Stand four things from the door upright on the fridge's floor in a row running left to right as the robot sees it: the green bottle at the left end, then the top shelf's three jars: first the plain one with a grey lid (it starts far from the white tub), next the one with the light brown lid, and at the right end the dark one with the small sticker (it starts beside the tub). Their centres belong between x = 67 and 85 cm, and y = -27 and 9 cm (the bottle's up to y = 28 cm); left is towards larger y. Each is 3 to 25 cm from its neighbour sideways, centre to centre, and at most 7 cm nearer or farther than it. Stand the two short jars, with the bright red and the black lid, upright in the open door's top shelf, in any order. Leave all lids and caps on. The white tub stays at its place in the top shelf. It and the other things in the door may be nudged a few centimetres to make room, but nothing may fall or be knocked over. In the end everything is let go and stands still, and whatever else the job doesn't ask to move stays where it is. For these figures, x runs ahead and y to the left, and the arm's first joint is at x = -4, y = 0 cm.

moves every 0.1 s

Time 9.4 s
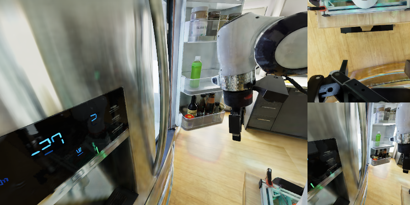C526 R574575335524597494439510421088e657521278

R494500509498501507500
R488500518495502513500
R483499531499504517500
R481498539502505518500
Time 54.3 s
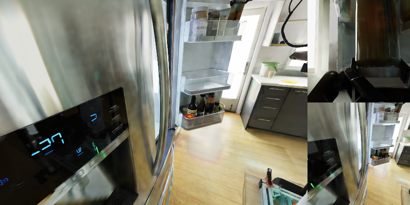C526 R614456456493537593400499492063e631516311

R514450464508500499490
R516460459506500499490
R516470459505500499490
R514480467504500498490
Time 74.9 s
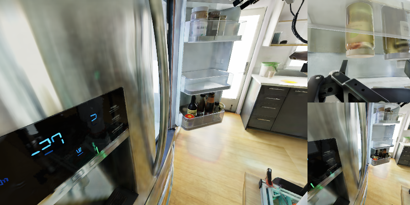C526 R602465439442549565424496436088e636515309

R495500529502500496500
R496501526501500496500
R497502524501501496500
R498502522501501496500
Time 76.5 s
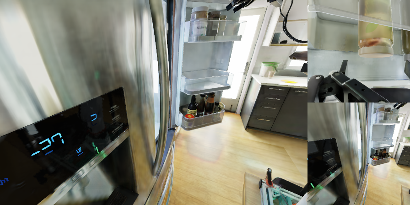C526 R601466450444549566424500435088e632518321

R500496496
R501497495
R501499496
R500501496
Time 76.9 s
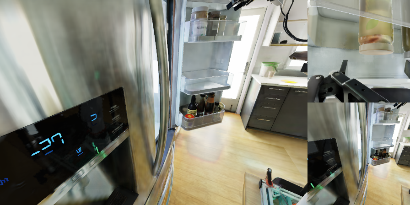C526 R601465450444549567423501436088e632518322

R499501496
R499501496
R500501497
R501502497
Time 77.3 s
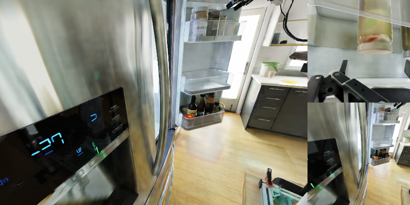C526 R601465450444549567424501435088e632518322

R501502498
R501503498
R500502499
hold
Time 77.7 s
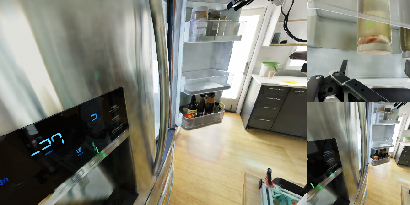C526 R601465449444549567424500435088e632518321

hold
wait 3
R498509506498502498500
R495517511496504497500
R492523517495505496500
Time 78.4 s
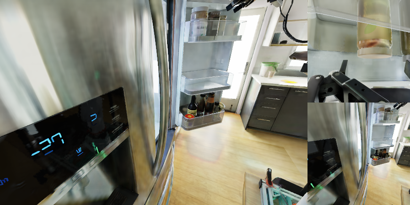C526 R600468450444551566424500435088e632518321

R490525521495506496500
R488521524497506497500
R488517526499505499500
R491510523500505500500
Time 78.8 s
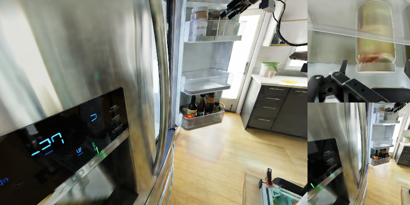C526 R597475453447555564423500436088e631518322

R494507520500505500500
R496504517501505500500
R500501517501505500500
R503500517501504500500
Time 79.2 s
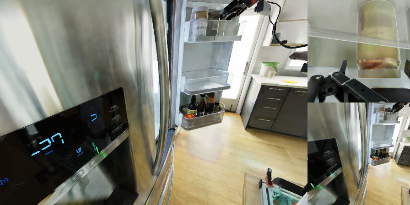C526 R595477456447555564423499437088e630518322

R506499517501504500500
R508499519501504500500
R506499519501504500500
R502499519501504500500
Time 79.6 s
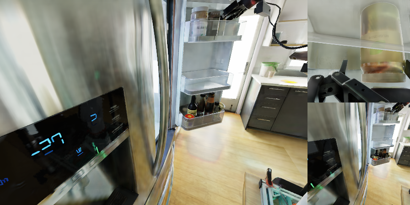C526 R596478457448556564422499437088e630519323

R499498518502503500500
R498498518502503500500
R497498518502503500500
R498497517502503500500
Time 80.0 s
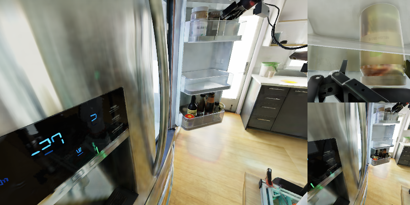C526 R596479458448556564422499437088e630519324

R498496516502503500500
R499495516502503500500
R499494515502503501500
R500494515502503501500
R500494514502503501500
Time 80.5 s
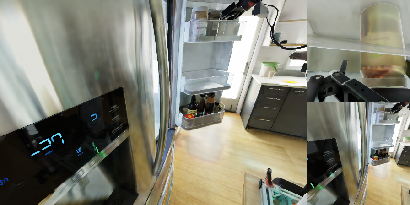C526 R595480459448557564422499438088e629519325

R500493513502503501500
R501493510502503501500
R502493506
R502493501
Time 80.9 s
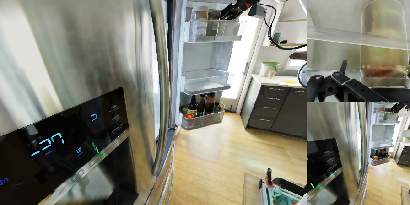C526 R595479462450556566420500440088e628520327

R501495498
R501496496
R500498496
R500500497
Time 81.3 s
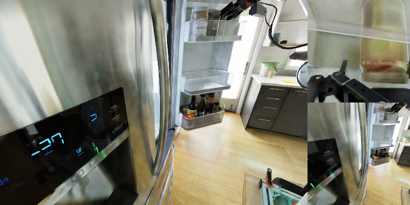C526 R595478463450555567420500440088e628520328

R500500497
R500501497
R500501497
R500501497
R500501497
R500501497
R500501497
R500501497
R500501498
R500502498
R499502498
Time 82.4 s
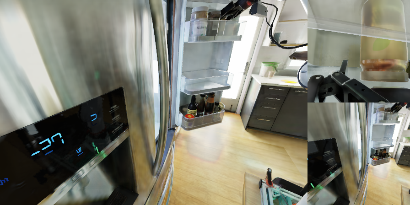C526 R596477462450555567420500440088e628520328

R499502498
R499502499
R498502499
R498502500
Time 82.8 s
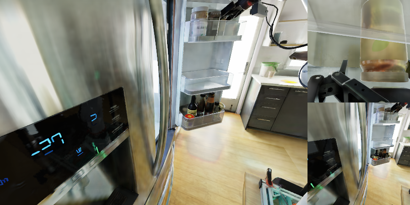C526 R596478462450555567420500440088e628520327

R498502500
hold
hold
hold
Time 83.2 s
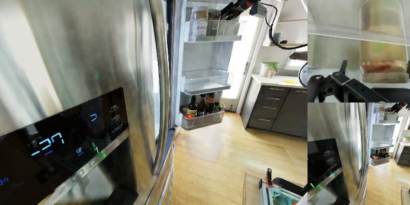C526 R595478462449555567420499440088e628520327

hold
hold
R497499497501499499481
R494499495501499499481
R494499495501500499460
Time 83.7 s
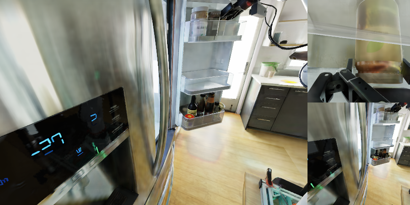C526 R594478461449555566421499439071e628520327

R497500497501500499460
R501500499501501499460
R501500501501501498460
R501500501501501498460
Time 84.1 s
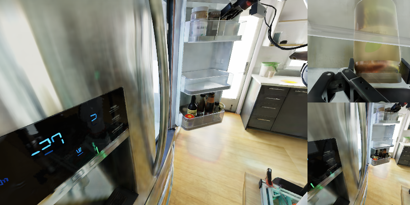C526 R594478460448555566421498439069e628520326

hold
hold
hold
R502500501
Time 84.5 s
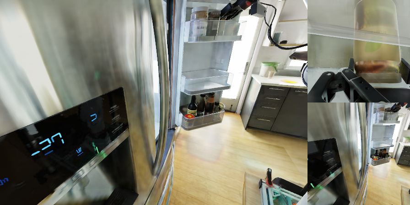C526 R593478460449555566421500439069e628519325

R506487494504501503490
R509473486507501506490
R512460478511500508490
R512450470513500510490
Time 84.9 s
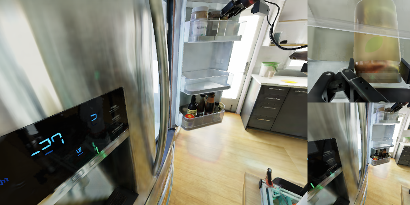C526 R596473459448549570420500440069e630518321

R511444469515499511490
R510443471515499511490
R507443476512498509490
R504442481509498507490
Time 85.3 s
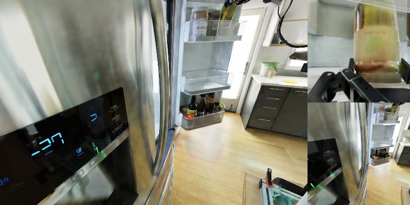C526 R600459450445537575420501441069e634516313

R505450476506498505490
R506458471504499504490
R506466469503499503490
R506474468501499503490
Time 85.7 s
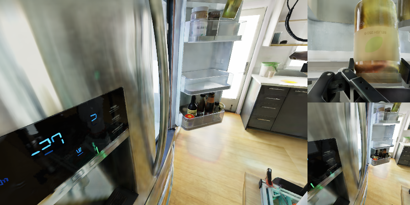C526 R602451443444533576420502440069e635516311

R506479469
R505484472
R504488476
R503491480
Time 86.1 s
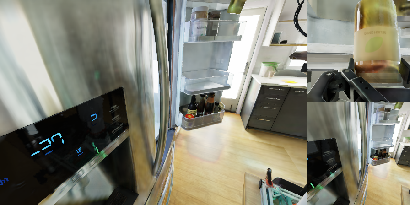C526 R604448437443533576421502439069e637515307

R502492483
R502492484
R502491485
R502490485
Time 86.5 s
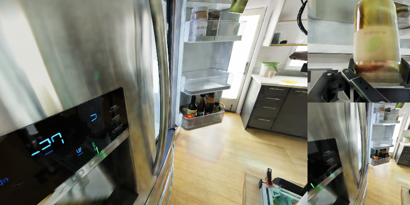C526 R605448433443533575421502439069e638515304

R502490487500501503490
R502491489500501503490
R501491492500501503490
R501491494500501503490
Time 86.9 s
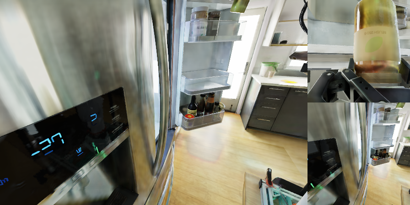C526 R605448431443533575421502439069e639515302

R501490496500501503490
R501490497500501503490
R501490497
R501491498
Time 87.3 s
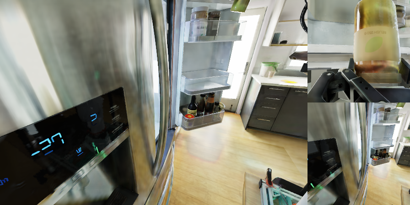C526 R605447430442532575421500439069e639515301

R501492499
R500495501
R500497502
R499499503
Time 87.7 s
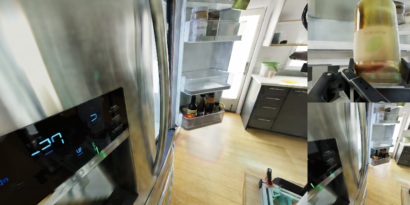C526 R606445430443531576420500440069e639515301

R499500503
R498500503
R498500503
R498500503
R499500502
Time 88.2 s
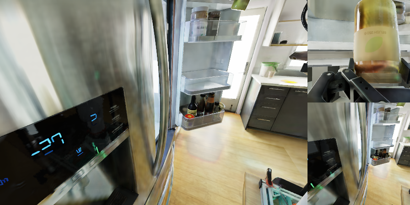C526 R605445430443532576420500440069e639515302

hold
hold
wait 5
R494510490499499499490
R487519480498498498490
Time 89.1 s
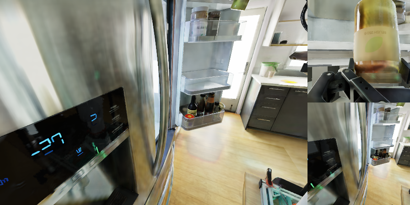C526 R605445430442532575421500439069e639515302

R481529470496497497490
R484528470497498497490
R484532467497499496490
R483535467497499496490
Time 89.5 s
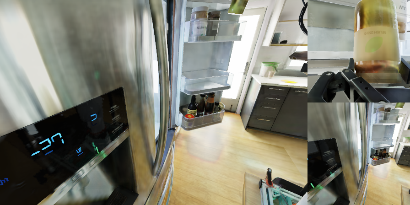C526 R598451424440536571424499436069e640515295

R480540467496499496490
R484535474497500496490
R483536475498501496490
R482538477498501496490
